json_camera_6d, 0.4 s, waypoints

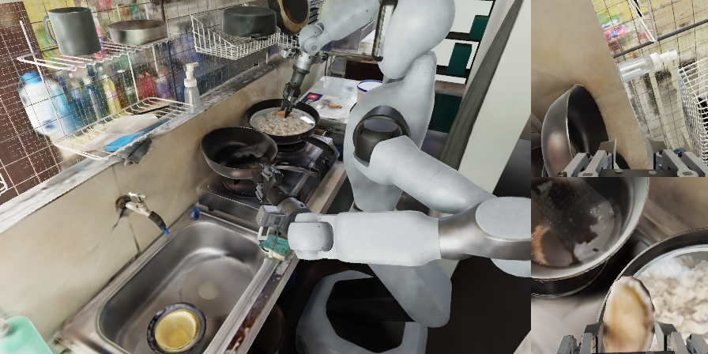R 75 -256 1342, -32 83 46, -26 -55 80, 49. L -28 -25 933, -42 -52 74, 32 -85 -42, 30. Camera 998, 0 -82 -57
{"right": {"position": [0.075, -0.256, 1.342], "rotation": [-0.910, -0.140, -0.391, -0.259, -0.545, 0.797], "gripper": 0.049}, "left": {"position": [-0.028, -0.025, 0.933], "rotation": [-0.849, -0.061, -0.525, 0.320, -0.851, -0.417], "gripper": 0.030}}

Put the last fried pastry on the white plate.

{"right": {"position": [0.157, -0.329, 1.449], "rotation": [-0.942, -0.249, -0.224, -0.047, -0.564, 0.824], "gripper": 0.047}, "left": {"position": [-0.028, -0.025, 0.933], "rotation": [-0.849, -0.062, -0.524, 0.320, -0.850, -0.418], "gripper": 0.031}}
